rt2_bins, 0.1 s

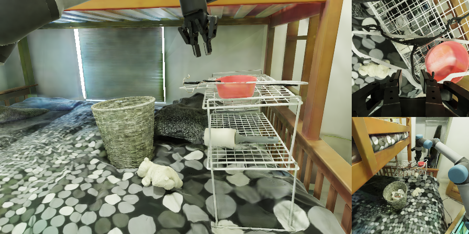R 755 77 485, 15 -16 -97, 21 -96 19, 30. Camera 232 -476 511, 58 76 -30, 79 -61 -1

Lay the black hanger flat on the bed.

0 129 127 125 127 128 129 165
